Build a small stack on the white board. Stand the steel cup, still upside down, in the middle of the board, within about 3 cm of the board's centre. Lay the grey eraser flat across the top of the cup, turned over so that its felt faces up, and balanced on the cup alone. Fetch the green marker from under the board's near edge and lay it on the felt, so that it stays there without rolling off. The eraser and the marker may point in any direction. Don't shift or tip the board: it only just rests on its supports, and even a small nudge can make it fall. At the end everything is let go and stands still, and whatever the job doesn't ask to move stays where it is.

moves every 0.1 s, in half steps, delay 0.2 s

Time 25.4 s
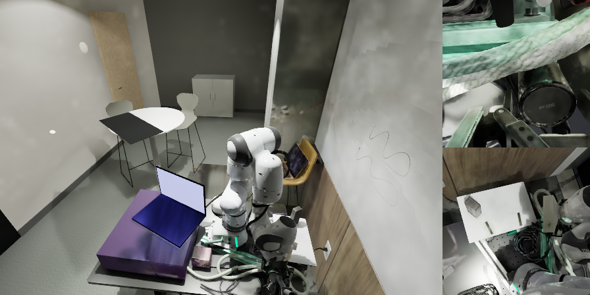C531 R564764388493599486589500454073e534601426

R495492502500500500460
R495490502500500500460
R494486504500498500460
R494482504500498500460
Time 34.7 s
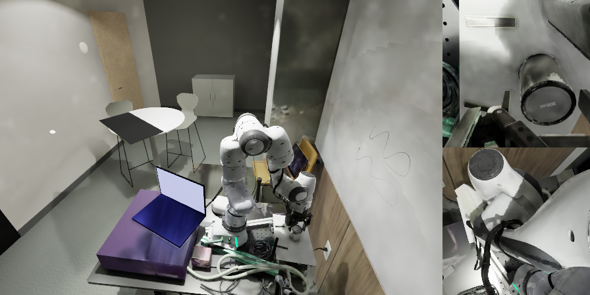C531 R605750445497599484600504505075e530598442

R498402504513500502500
R497402505514500502500
R496412509516498503500
R497442512514498502500
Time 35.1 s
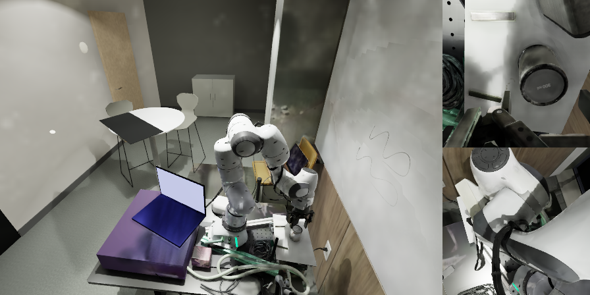C531 R605741444497599486600504504075e522597439

R496468513510498502500
R498488514507496503500
R495498515506496505500
R495502515505496507500
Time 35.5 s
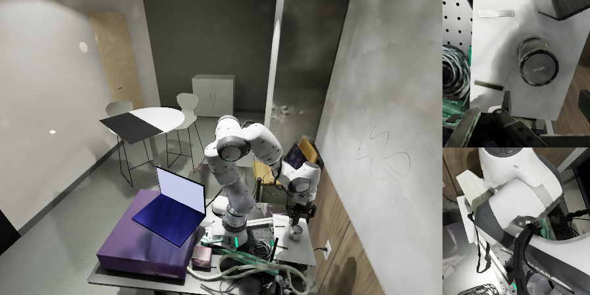C531 R605732443498599489600502504075e510598435

R495502515506498505500
R498502513505498504500
R501500507
hold
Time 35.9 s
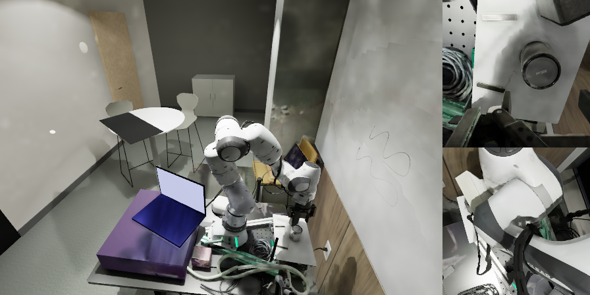C531 R604732445497600491600503505075e510598435

R505500498
R505500498
R505500498
R505500498
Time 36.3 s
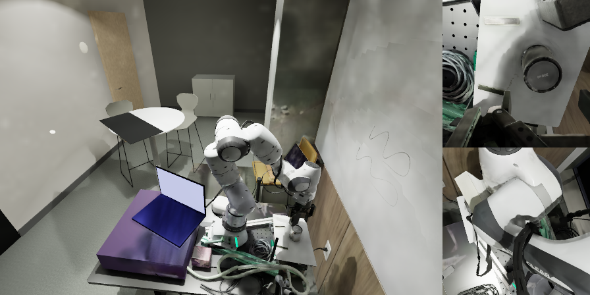C531 R604732446496600492600504506075e510599435

hold
hold
hold
hold
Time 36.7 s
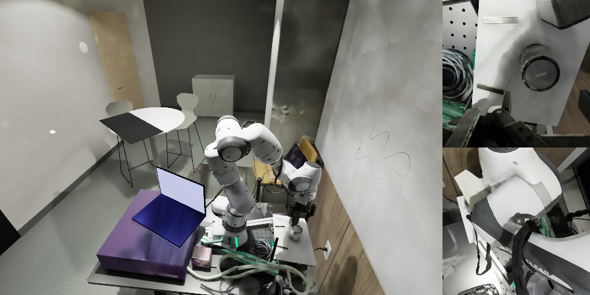C531 R605732445496600492600504505075e511598435

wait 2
R499500497e501500503
R500500491500500504500e506498512
R500500478500498509500e517496524
R499502464499496515500e530494539
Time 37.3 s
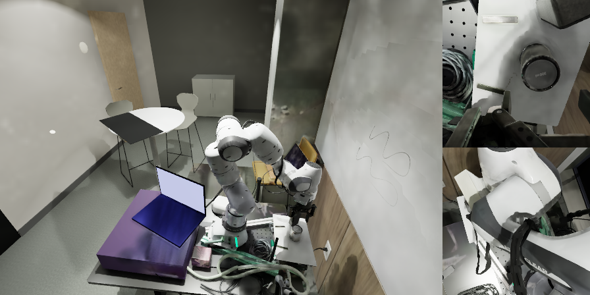C531 R605732445496600492600505505075e512598435

R502506454499494521500e547492549
R500512453503492526500e567492554
R500520462510488531500e587496550
R499528475519486534500e602500542
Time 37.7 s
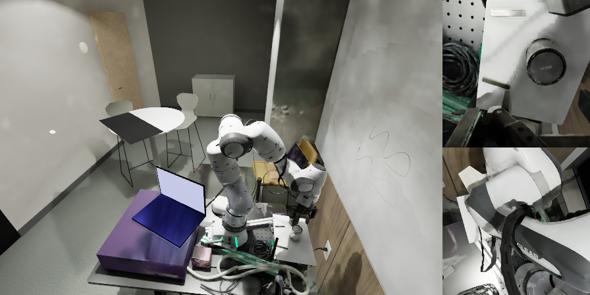C531 R604732442488599493599512507075e515598439

R502532492530484534500e614504526
R506534510542484533500e619510506
R514532527551484527500e619516483
R524526542561484520500e612522465
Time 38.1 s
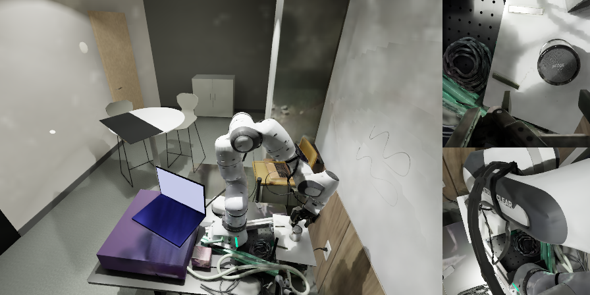C531 R603735439473596503595526517075e526597445

R532516553566486514500e602524449
R543504558568486506500e589528438
R550490557570488498500e572528428
R557476556569492491500e556528420
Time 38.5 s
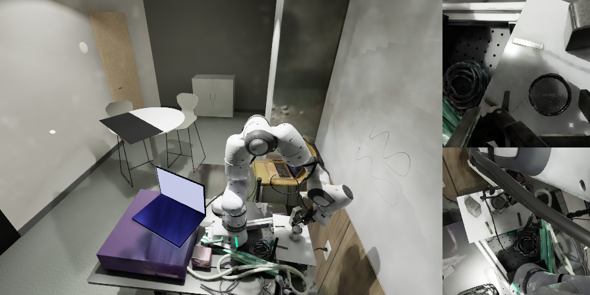C531 R605738447462588528590528533075e540600442

R557468547561494487500e540524421
R549468532548498487500e527520435
R534478521533498491500e516516452
R517488510518500495500e509510471
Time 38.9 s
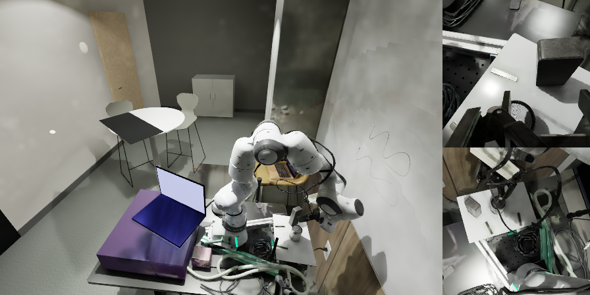C531 R613734456463576554589511544075e548603434

R505496503507500499500
hold
R496498494
R495500491
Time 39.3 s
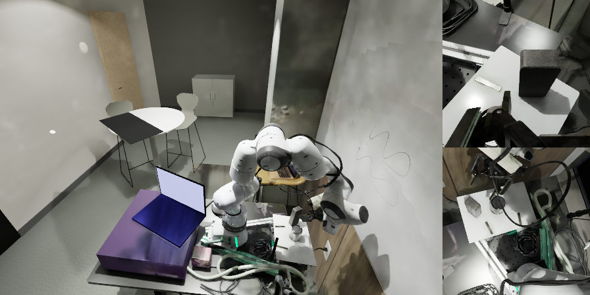C531 R616732459465570563589503546075e550605429

R495500491
R495500491
R495502493
R494502495
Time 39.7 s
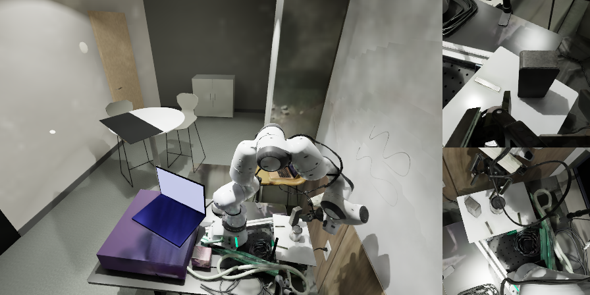C531 R617732459466570563589502546075e550605428

R495502497
R494504499
R494504499
R495504497
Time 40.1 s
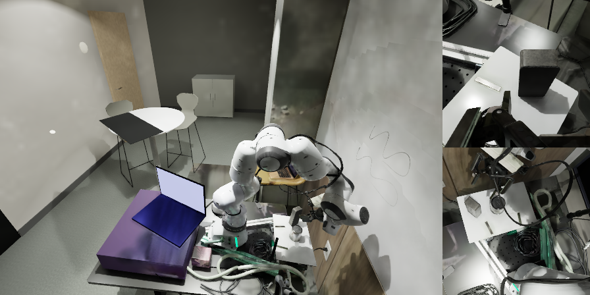C531 R617732458466569563589502545075e550605428

R495504496
R497502496
R499502497
hold
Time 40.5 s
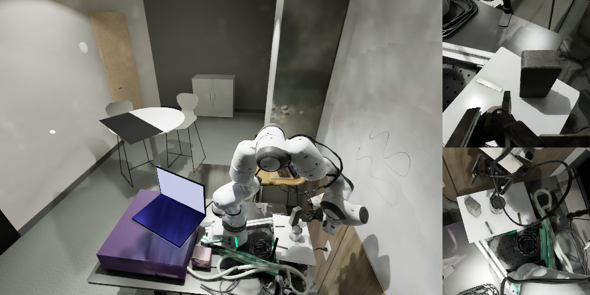C531 R616732459465569563589503545075e550605428

hold
R494522513
R487542527
R482560538500500500490
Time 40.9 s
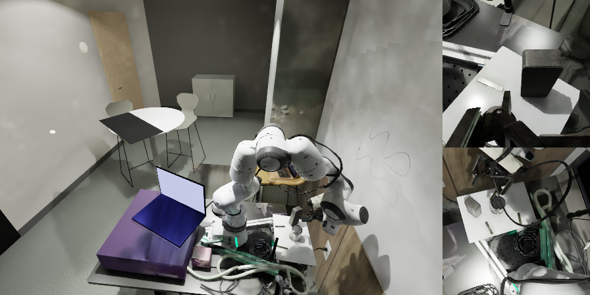C531 R616732458465570563589504546075e550605428

R483566545502500501490
R488562543504502500492
R494552537
R499540530
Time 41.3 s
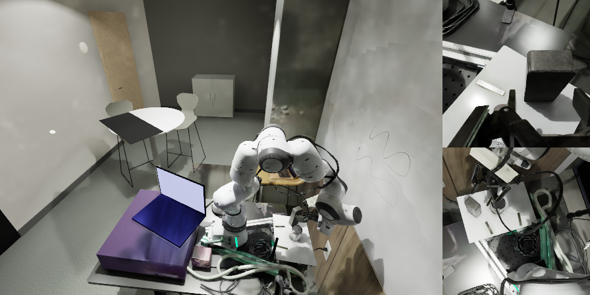C531 R612739462464570561589505546065e552606427

R502532528
R503526526
R504524524
R504522524
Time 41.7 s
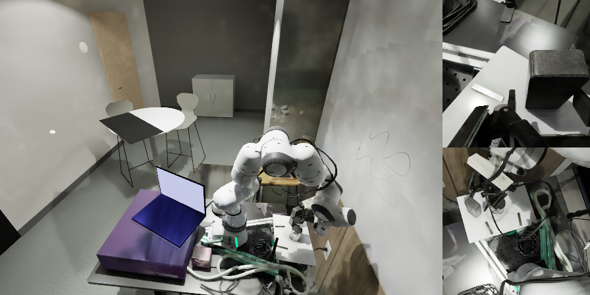C531 R610744466464570562589505546065e555607425

R504520524
R504520524
R504518524
R506514520
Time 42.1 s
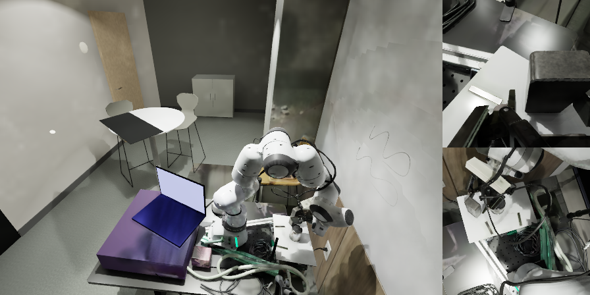C531 R609747467464570562588505546065e556608424

R507510517
R509508513
R509506513
R509504513
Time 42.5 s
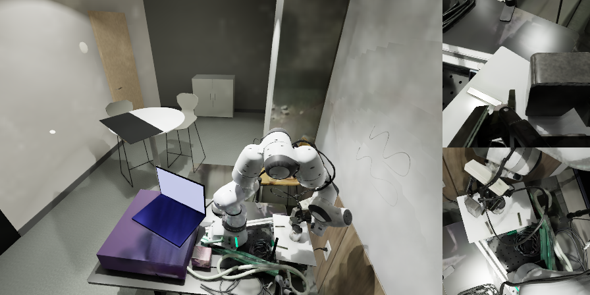C531 R609748468464570562588505547065e557609424

R506504510
R505502504
hold
hold
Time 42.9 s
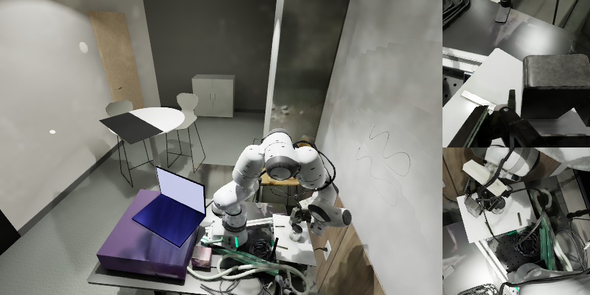C531 R610749470465569563589504545065e557609423

hold
hold
hold
hold
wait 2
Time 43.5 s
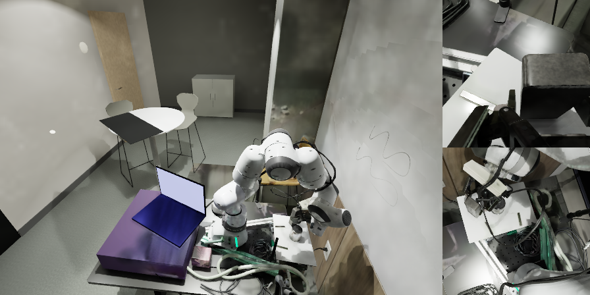C531 R610749470465569563589504545065e558609423

hold
R498496499501498503460
R496494498501500503460
R495490497501500503460
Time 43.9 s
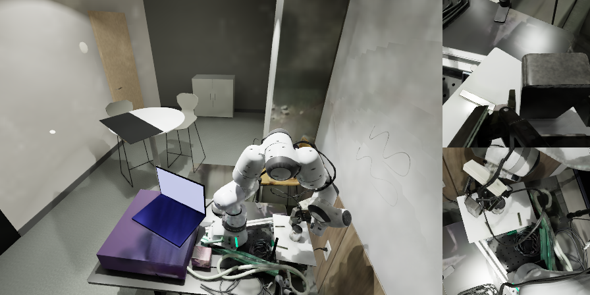C531 R610749470465569563589503545064e558609423

R492488498501500503460
R490484498501498503460
R488482497501498503460
R498462495497496492460
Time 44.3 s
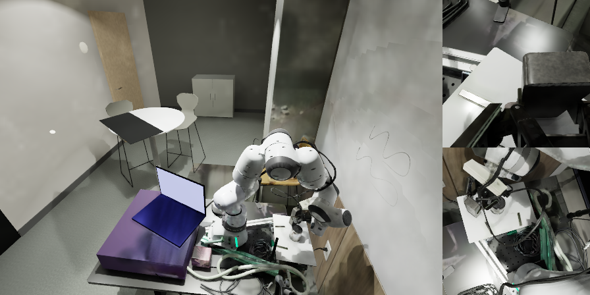C531 R610749470465569563589503545047e557609423

R510444494493496483490
R520436492486494469490
R517438488479492461490
R509456482474490457490
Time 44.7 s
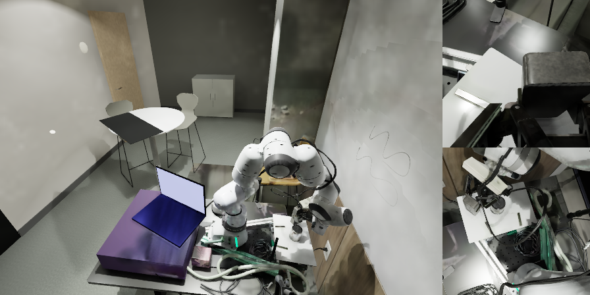C531 R613746470469571564589498545047e555607426

R500476476471490453490
R498490472470492452490
R497496470470492452490
R499498471470492452490
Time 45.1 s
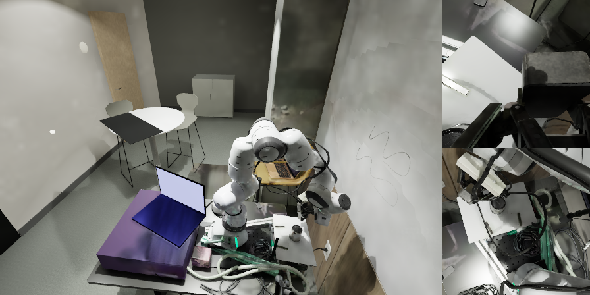C531 R619738471484580557585482549047e545601439

R500498471470492452490
R499498471469492454490
R497498470469492454490
R494498466465492457490
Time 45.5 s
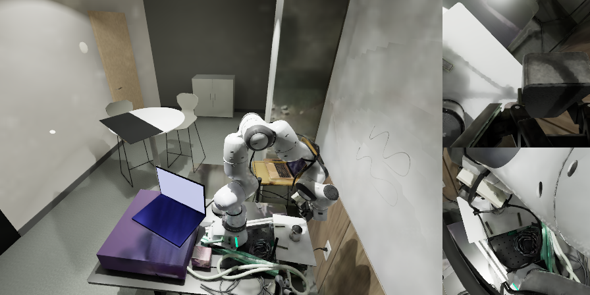C531 R623737469504587549577466555047e536599451

R490498464463492458490
R485498462459492461490
R481500460456492461490
R475502455455494465490
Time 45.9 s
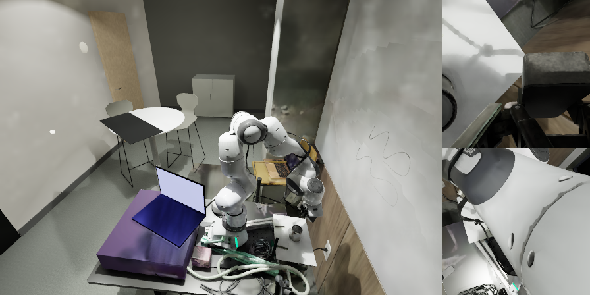C531 R625737467524590537565457562047e528599459

R470502452453494469490
R465504448451496472490
R461504446448496475490
R458506444448496480490
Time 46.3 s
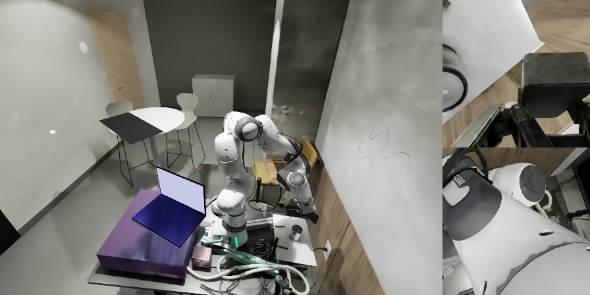C531 R624736463541589519556459572047e523599464

R462502440445498480490
R466498433442500481490
R466494426442504483490e418592667
R474492430451504488490e432582634
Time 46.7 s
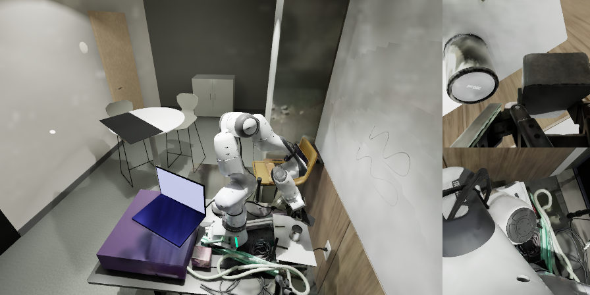C531 R617739459550587501551470580047e519603474

R475492431454504489490
R480494435460506490490
R480496440465508490490
R482498445470508493490
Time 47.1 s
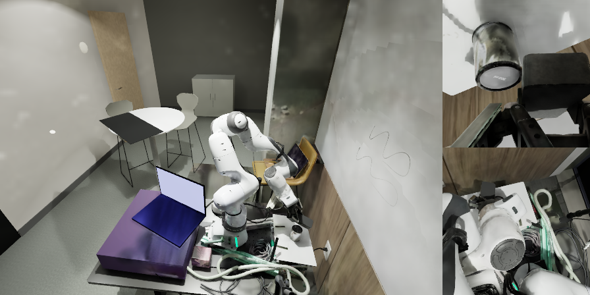C531 R612739454555582483550485585047e509612491

R486496451474508494490e481552553
R488496455476508495490
R488498456478508496490
R488498459478506496490
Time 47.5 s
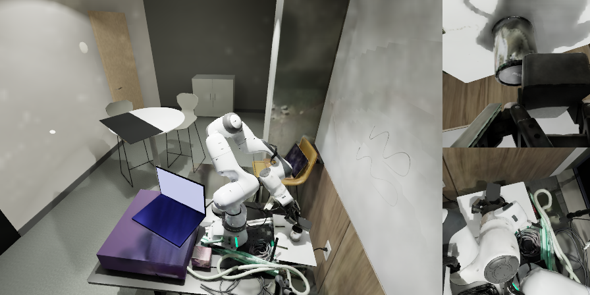C531 R609739450557578473550493586047e503619499

R490498460478506496490
R495496464482506496490
R498496468486506498490
R499496471489506499490
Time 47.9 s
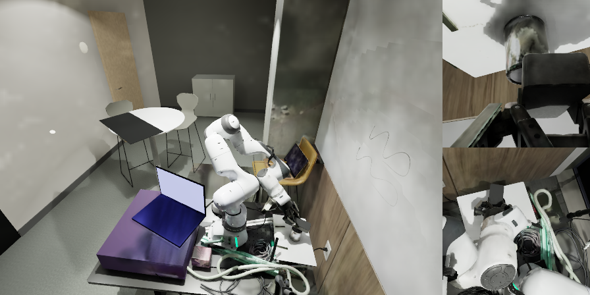C531 R607739448558575468551498586047e501623502

R499498473491506500490
R499500475491506500490
R499500475493506501490
R501498480494504499490
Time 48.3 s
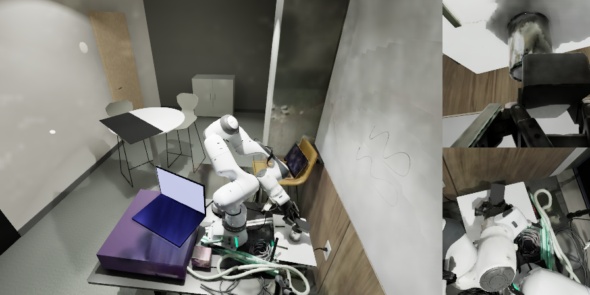C531 R607739447559573466551499586047e500625504

R503498488
R504498497
R504498502
R503498504
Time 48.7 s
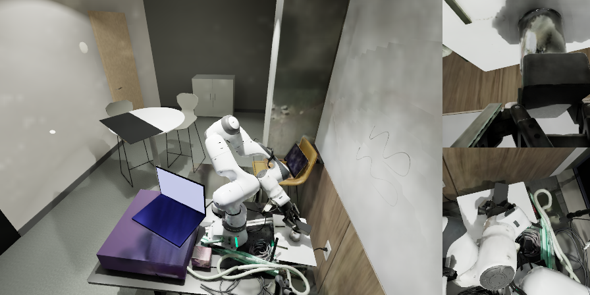C531 R607739444558573463553502585047e501626505

hold
hold
hold
hold
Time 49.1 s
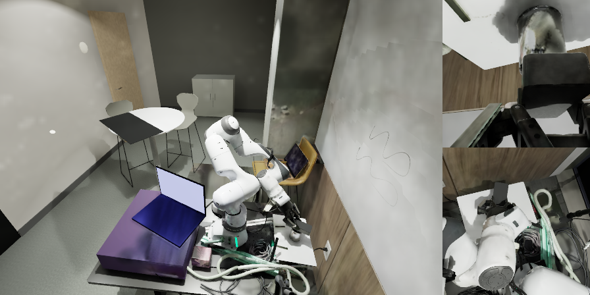C531 R607739444558572462553502585047e501627506

R497506501
R497512501
R497518501
R500522500
R503520499
R504516500
R506512501
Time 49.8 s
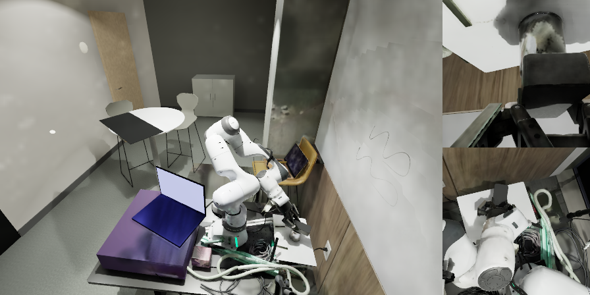C531 R606740444558572462553503585047e501628507

R506508501
R506508501
R504508502
R504508502
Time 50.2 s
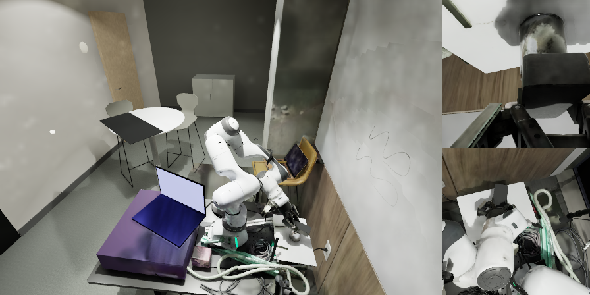C531 R606741444558572461553503585047e501630508

R502506501
R503504499
hold
hold
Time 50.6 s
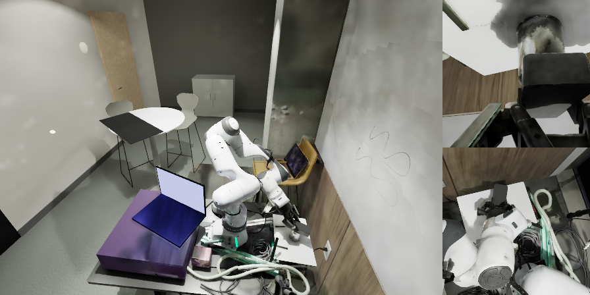C531 R607742444558572462553502585047e501630509

hold
hold
hold
R497502501499500502521
R497502501499500502521
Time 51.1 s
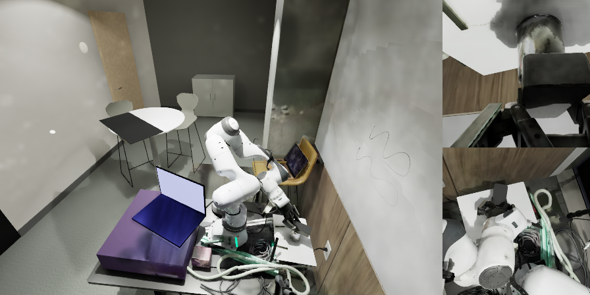C531 R607742444558572462553501585047e501631509

R498502499500500500521
R499500502500500500513
R499500502
hold
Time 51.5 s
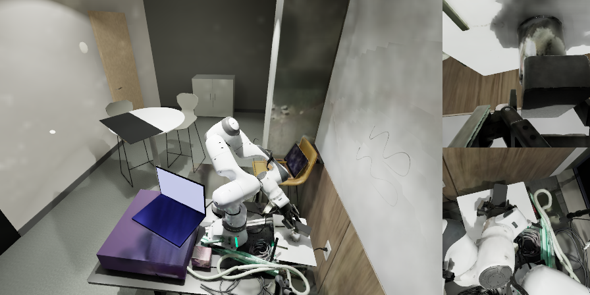C531 R607742444558572462553502585065e501631509

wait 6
R488470507
R477442516
R448428522502510496500
R415434526504520495500
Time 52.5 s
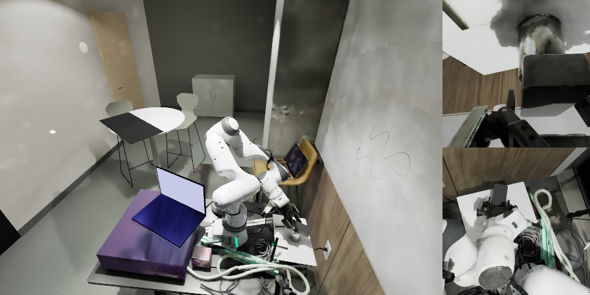C531 R607740444559571462553502585067e500630508

R390470516508530493500
R383498508512540488500
R388516502513544482500
R396522499512544479500e477504489
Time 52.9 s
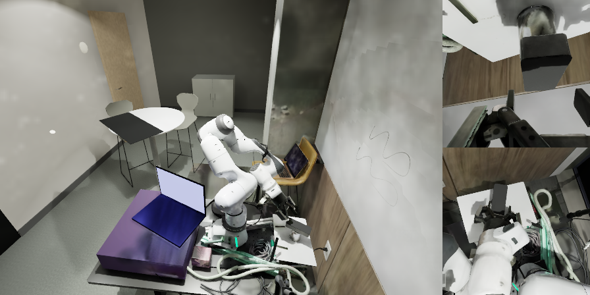C531 R598731448559568456561497579067e493622497

R430514498508532484500e495498493
R441522512510526483481
R442534523517526484481
R446534525518524486484e502500501
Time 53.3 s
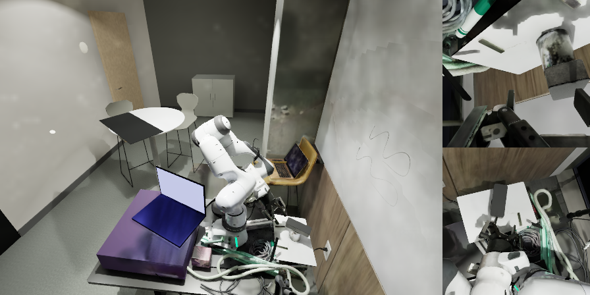C531 R584735449556566450574487566066e488623496

R451540532520522485478e501504507
R451550538523524484484
R458542533521520488487
R462542528521522488489
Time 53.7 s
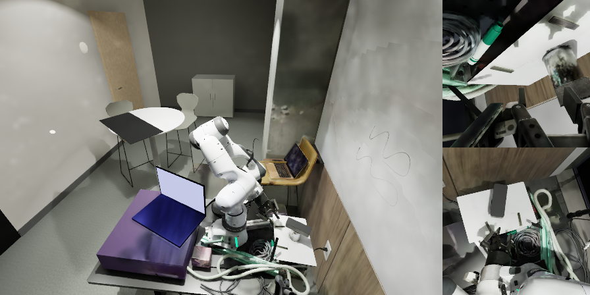C531 R577741454556566450579476557040e485625496

R466540521521526484492
R470540512521530484489
R477536507520530481495
R487528498516530481500
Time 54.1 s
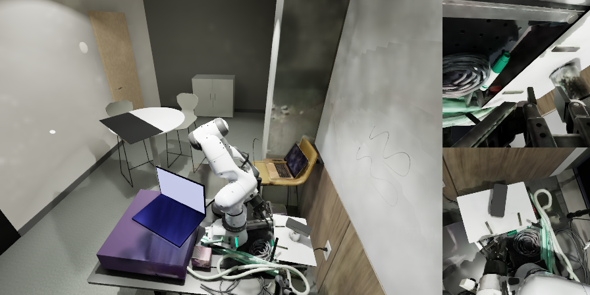C531 R571748458556568453581466548025e485627498

R495522493514530480500
R498520490511528481500
R499520488511528481500
R500520487511528481500
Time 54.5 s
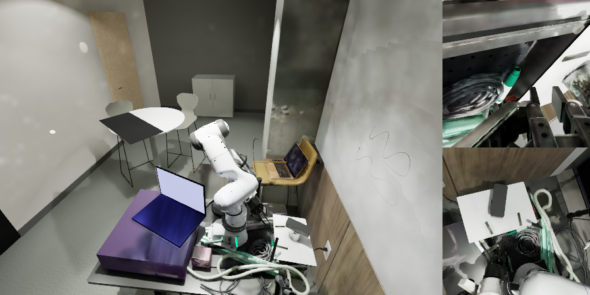C531 R568753459555568451583457535021e486631502

R501520485510528483500
R501520483508526484500
R502520481508526484500
R503520479507526486500
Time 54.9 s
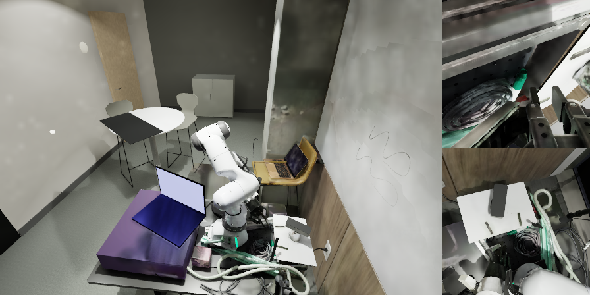C531 R567756457554566448584451524021e487634506

R503520479507524486500e531526533
R503520479506522487500
R507518481503520488500
R513512491502512490500
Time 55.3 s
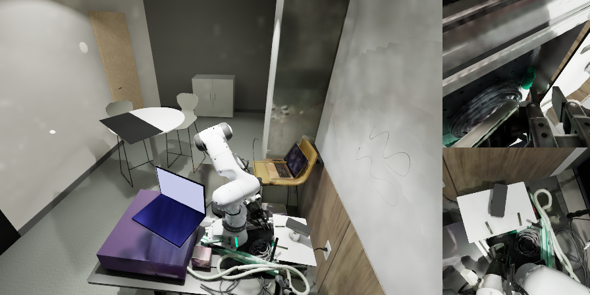C531 R566759453551565444583446512021e490638510

R519510493502510490500
R517510493502508492500e529512518
R514510493503508493500e530510516
R515510492503508493500
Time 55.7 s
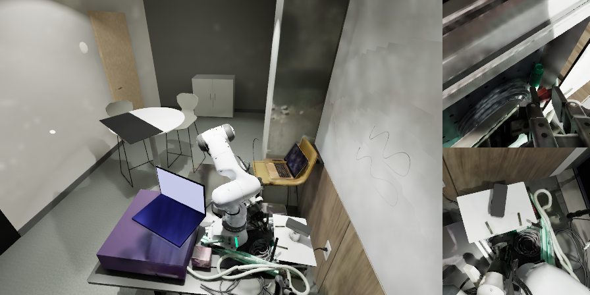C531 R566761450549564440582443506021e494641513

R515508492503508493500
R519508493503508495500
R518506500503504495500
R516504503
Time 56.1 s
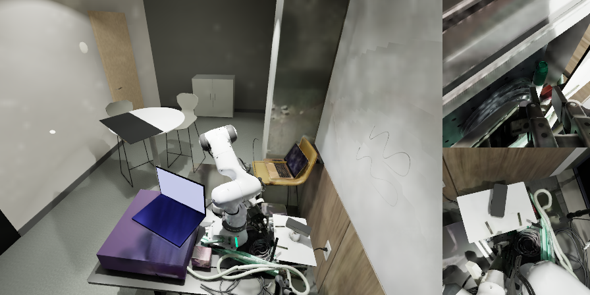C531 R566762448547563438581442501021e497642515

R514502507
R514500507
R514500509
R515500510
